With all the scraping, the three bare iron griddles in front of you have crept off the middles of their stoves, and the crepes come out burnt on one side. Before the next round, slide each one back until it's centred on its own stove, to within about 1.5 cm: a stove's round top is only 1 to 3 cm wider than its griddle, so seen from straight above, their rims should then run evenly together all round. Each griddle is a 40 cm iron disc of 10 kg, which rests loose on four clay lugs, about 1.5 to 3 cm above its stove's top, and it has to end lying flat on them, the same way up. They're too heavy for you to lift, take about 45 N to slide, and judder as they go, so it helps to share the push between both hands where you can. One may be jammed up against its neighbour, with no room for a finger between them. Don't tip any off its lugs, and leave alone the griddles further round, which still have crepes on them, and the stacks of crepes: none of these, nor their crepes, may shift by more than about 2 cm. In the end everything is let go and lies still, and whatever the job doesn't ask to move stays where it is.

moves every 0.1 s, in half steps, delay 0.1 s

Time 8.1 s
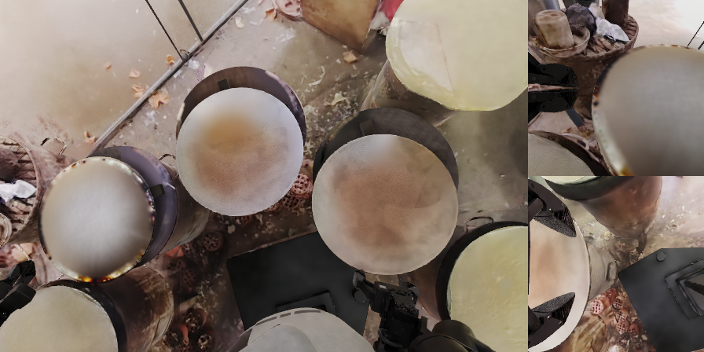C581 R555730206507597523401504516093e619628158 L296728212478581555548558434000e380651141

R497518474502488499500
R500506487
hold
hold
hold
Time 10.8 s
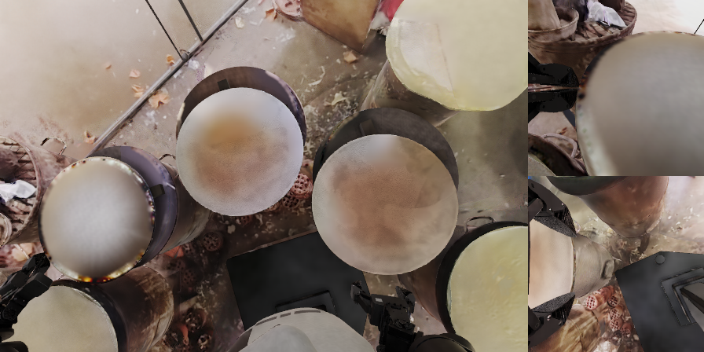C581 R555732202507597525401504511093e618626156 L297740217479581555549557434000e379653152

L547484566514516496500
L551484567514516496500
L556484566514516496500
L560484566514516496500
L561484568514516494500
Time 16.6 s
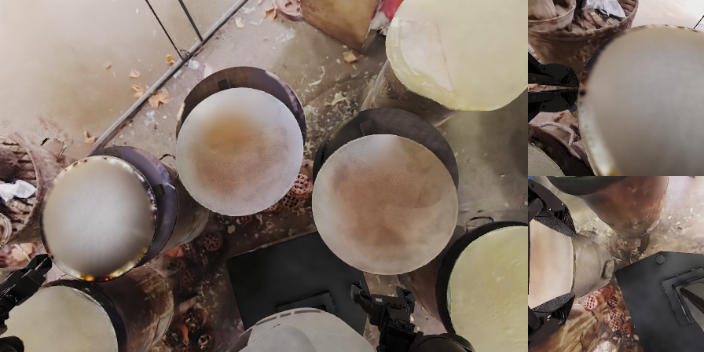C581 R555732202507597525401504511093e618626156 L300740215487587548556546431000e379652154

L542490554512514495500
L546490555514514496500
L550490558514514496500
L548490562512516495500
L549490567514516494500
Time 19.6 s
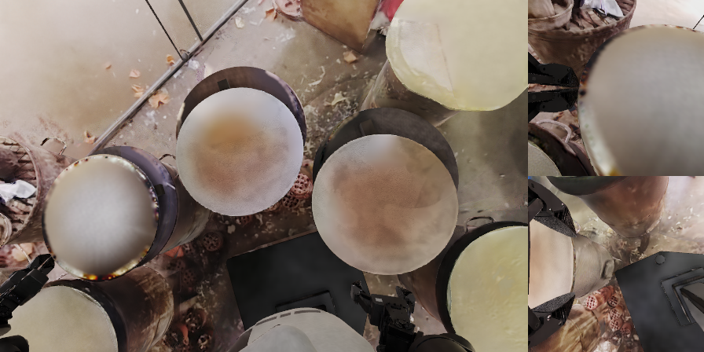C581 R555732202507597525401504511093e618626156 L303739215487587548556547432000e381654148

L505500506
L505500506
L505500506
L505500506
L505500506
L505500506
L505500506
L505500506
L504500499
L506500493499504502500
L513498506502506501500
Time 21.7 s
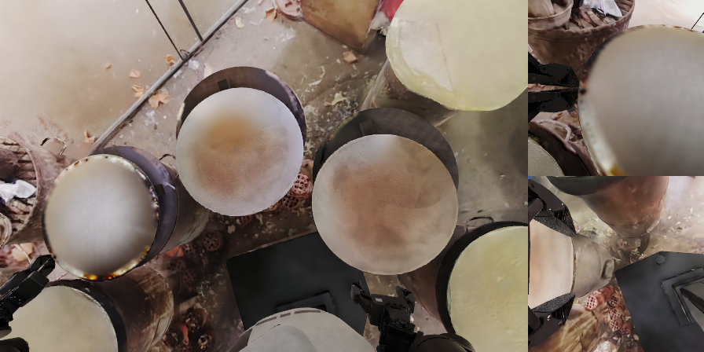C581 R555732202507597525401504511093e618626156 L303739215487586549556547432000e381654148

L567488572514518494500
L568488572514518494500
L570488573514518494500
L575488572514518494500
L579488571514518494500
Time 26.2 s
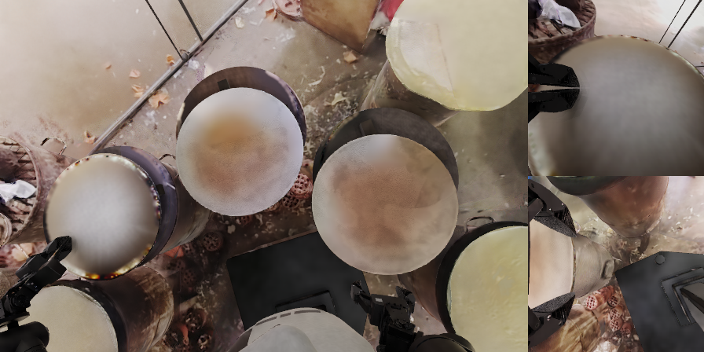C581 R555732202507597525401504511093e618626156 L322733231494581558551553432000e388661139

L521534492493500496500e506508502
L514526496
L513526491
L500500500500500500500
L500500500
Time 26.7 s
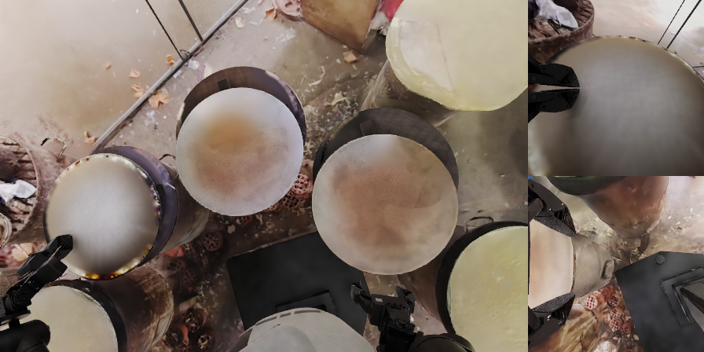C581 R555732202507597525401504511093e618626156 L322733232494582558551552431000e388661139

hold
hold
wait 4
L492500491
L482500484498498499500
L473500479
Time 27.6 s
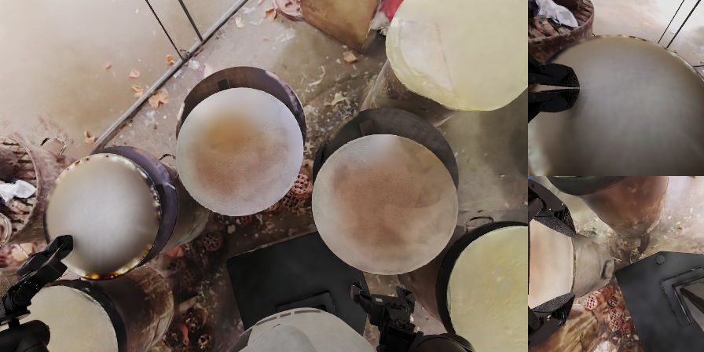C581 R555732202507597525401504511093e618626156 L321733230494582557551551431000e387661140

L474498482498496499500
L476500483496496499500
L475500484
L480500490498498499500
L479500487498496499500
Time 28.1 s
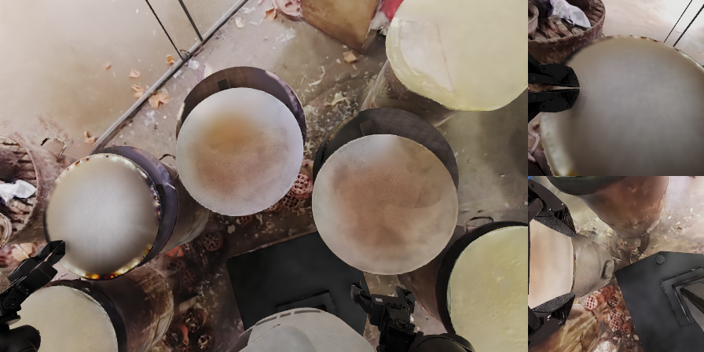C581 R555732202507597525401504511093e618626156 L315733227493583555553550431000e385658142

L477500485
L476500483496496499500
L476500483
L475500484499496498500
L474500482
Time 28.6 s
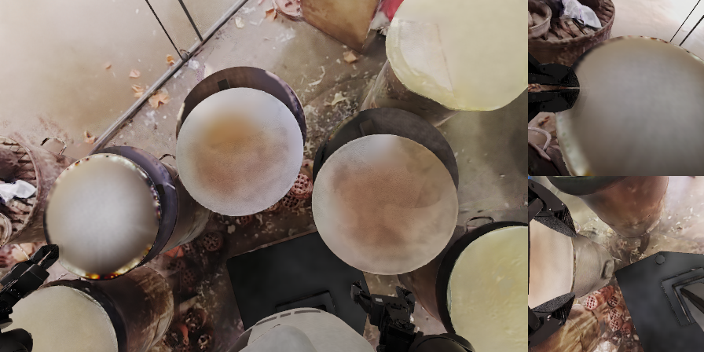C581 R555732202507597525401504511093e618626156 L310733223493584553556548432000e382656145

L481500488498498499500
L479500487496498499500
L477500487496498499500
L474498482496496499500
L476500483
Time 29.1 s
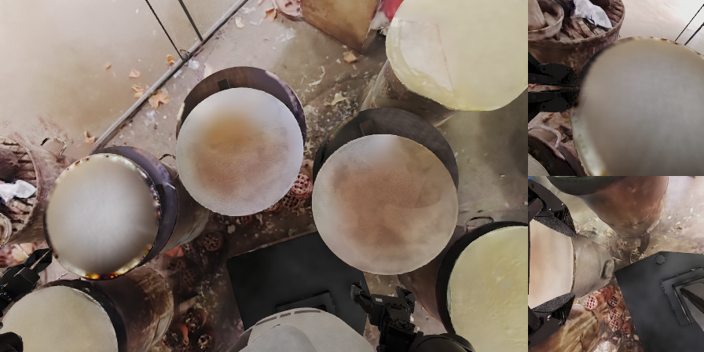C581 R555732202507597525401504511093e618626156 L305733220493586551558545432000e379652150

L474500482498496499500
L474500482498494499500
L478498489
L488508497
L494516500
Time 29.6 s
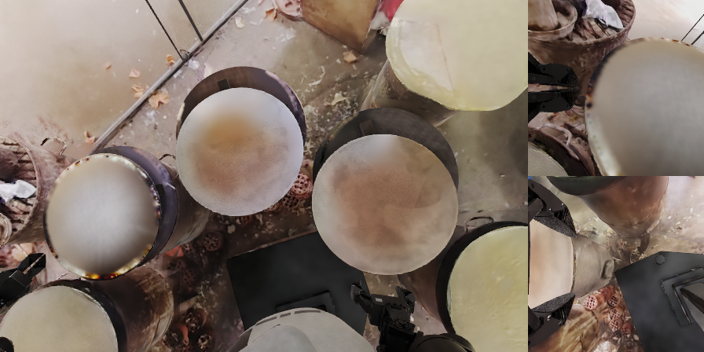C581 R555732202507597525401504511093e618626156 L300734217492586550559545433000e376648158

L498526501
L502530501498496501500
L504520501
L499506504
L497500503
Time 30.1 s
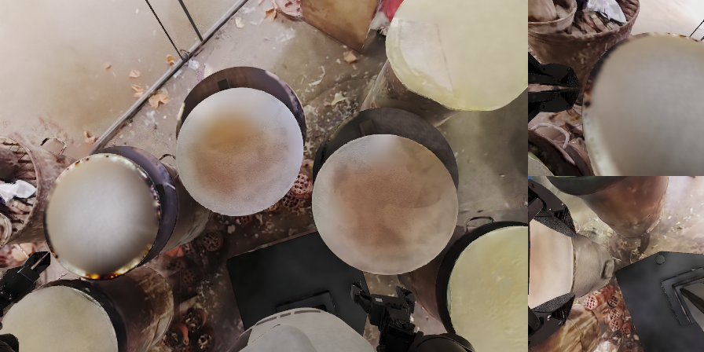C581 R555732202507597525401504511093e618626156 L300738218490587549560545434000e376647163

L496500507
L497502503
L496500507499500502500
L497502503
L498500508
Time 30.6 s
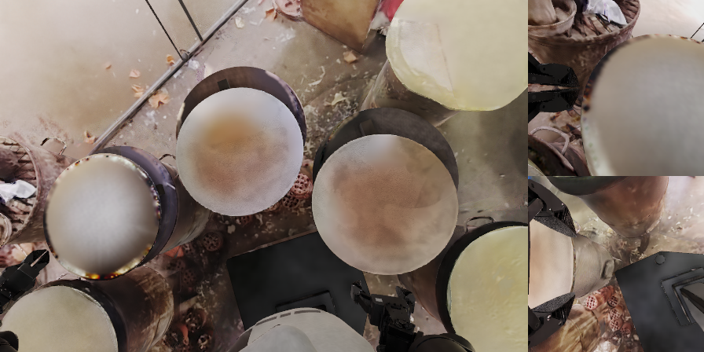C581 R555732202507597525401504511093e618626156 L299738219488587549560545434000e376647164

L496500505
L495500509499498502500
L497502503
hold
L499500502
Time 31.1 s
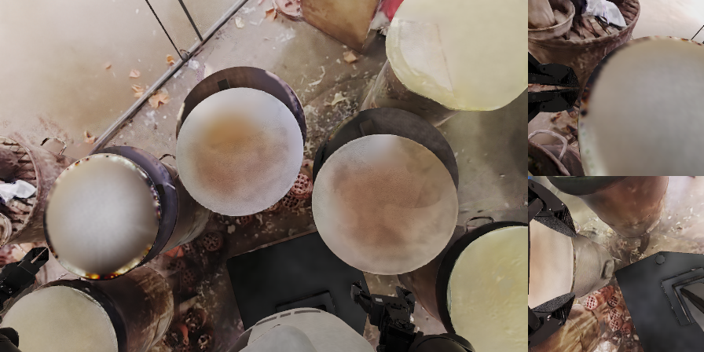C581 R555732202507597525401504511093e618626156 L298738221488587548560545434000e376647165

L497500503
L496500505
L500500500
L500500500
hold
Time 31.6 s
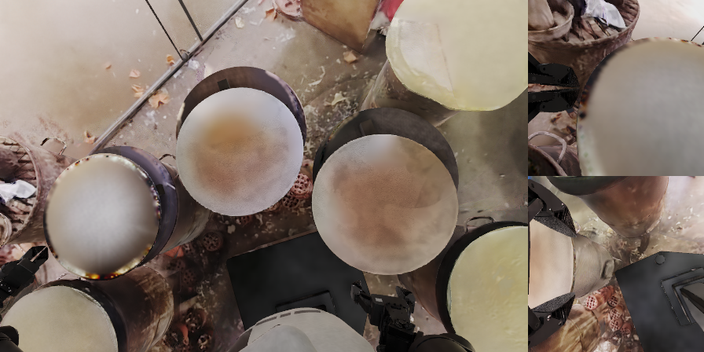C581 R555732202507597525401504511093e618626156 L298738222487587548560546434000e376647166

hold
hold
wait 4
L505504491
L509506484501502498500
L511506478
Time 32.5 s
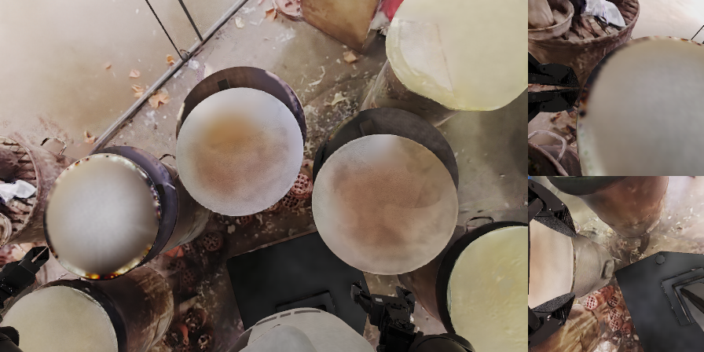C581 R555732202507597525401504511093e618626156 L299739220488587548560545433000e376648165

L510504480
L509504484501500498500
L507502490
L505500491
L507502490
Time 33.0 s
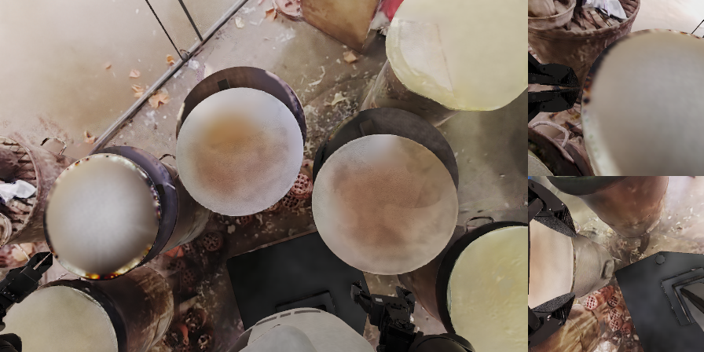C581 R555732202507597525401504511093e618626156 L301740217490587549560544434000e377649160

L509504490
L509506490500504500500e502502492
L507502492e498498501
L503500490
L504500493502500499500
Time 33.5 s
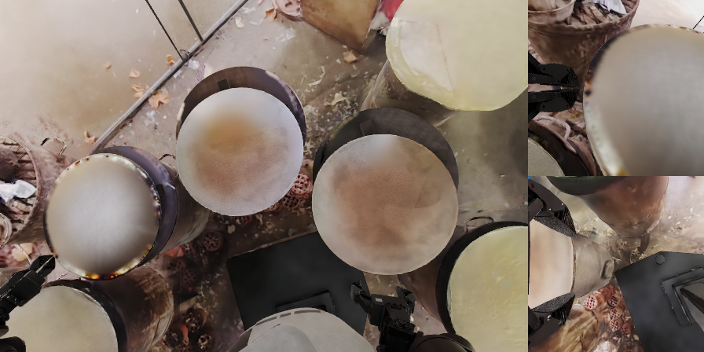C581 R555732202507597525401504511093e618626156 L303741214490587549559544433000e378652154

L506504493e500498500
L504504493
L505504491
L504500493500502500500
L506500500e502500494
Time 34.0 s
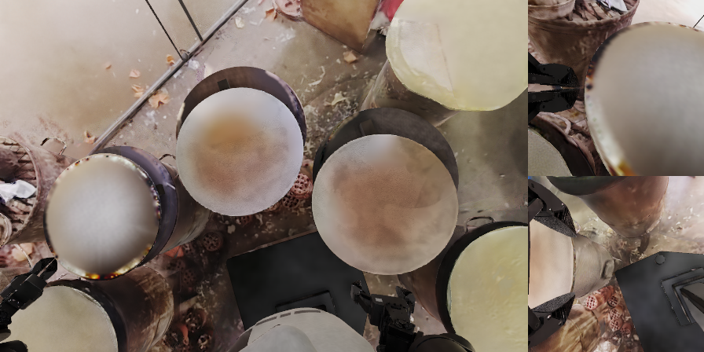C581 R555732202507597525401504511093e618626156 L304742212491587549559544433000e379653151

L506498502
L507498504
L505498504
L503500503
hold
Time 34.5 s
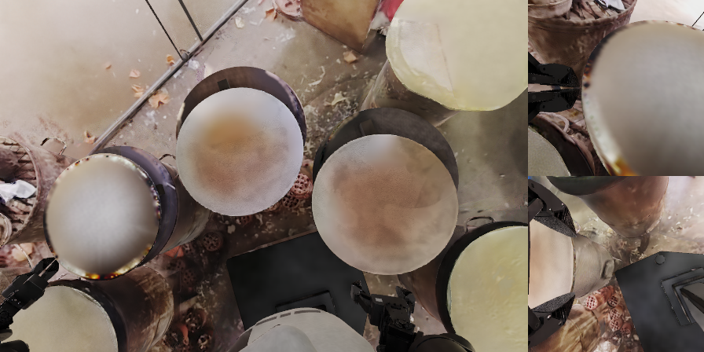C581 R555732202507597525401504511093e618626156 L305742213492587549559544433000e380653149

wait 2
L500498506
L502496507
L511494512503502497500
L519496514505504497500
L520496518505504497500
L525494528507508498500
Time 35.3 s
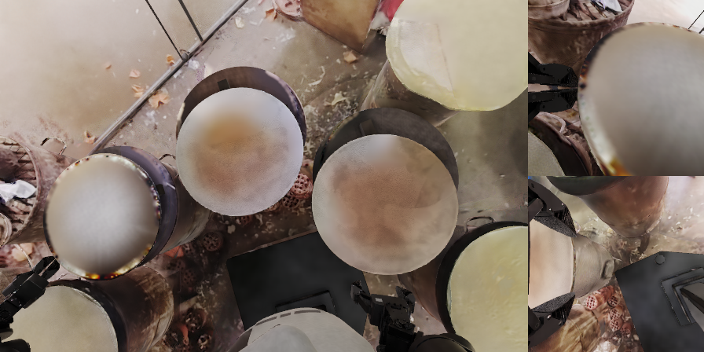C581 R555732202507597525401504511093e618626156 L306741214492586550560544433000e380654149

L531492536509510496500
L538490547510512495500
L540490549510512495500
L544488548511514497500
L548488550513516498500
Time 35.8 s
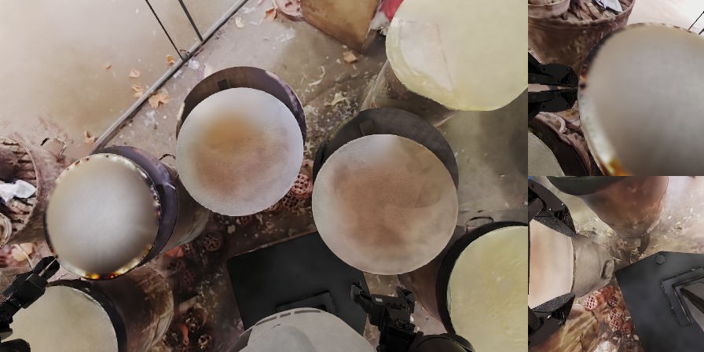C581 R555732202507597525401504511093e618626156 L306741214493586550560544433000e380654149

L551486554514516496500
L552486559514516494500
L552484563514518494500
L556484564514518496500
L561484564514518496500
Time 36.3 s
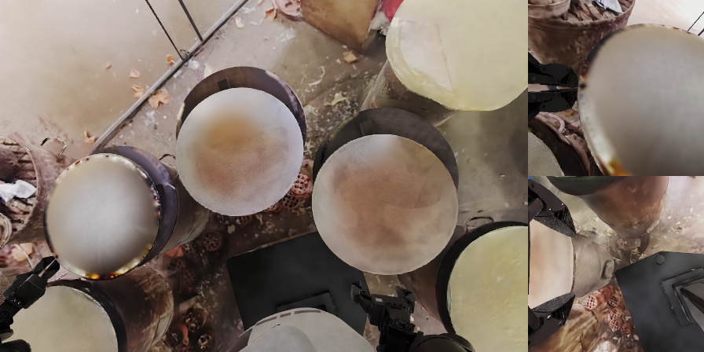C581 R555732202507597525401504511093e618626156 L307741214493586551560544434000e380654148

L562484566514518496500
L561484568514516496500
L561484570514516496500
L567482570514518494500
L571482569516518494500
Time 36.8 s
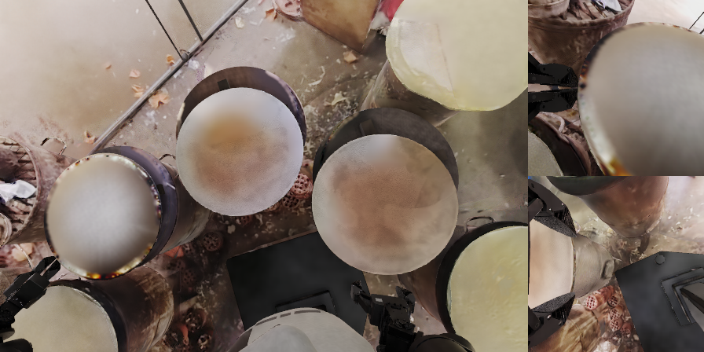C581 R555732202507597525401504511093e618626156 L307741214492586550560544434000e381655146

L576482568516518494500
L580482569514518494500
L579482571514518494500
L578482575514518494500
L580480576514516494500
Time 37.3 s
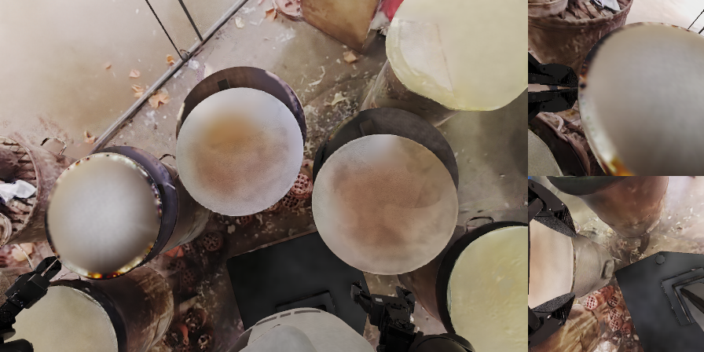C581 R555732202507597525401504511093e618626156 L308741214493586550560544433000e382655145

L584480575514516494500
L589480574514518494500
L590480576516518494500
L594480578516518494500
L598480577514518494500
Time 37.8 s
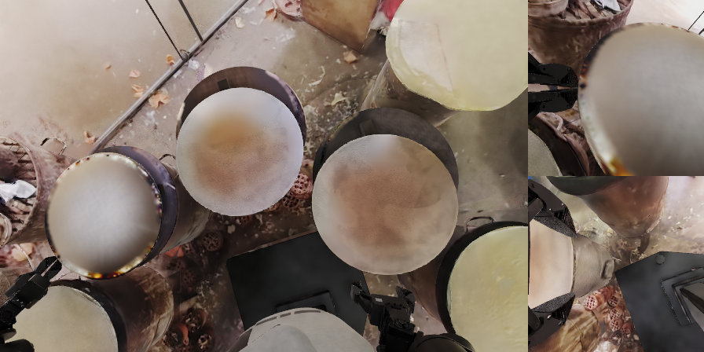C581 R555732202507597525401504511093e618626156 L308741214492586551561545434000e382655145

L603478576512518493500
L606478579512518493500e538536455
L607478582514518494500e540538456
L609476584514516494500
L616476582514516494500
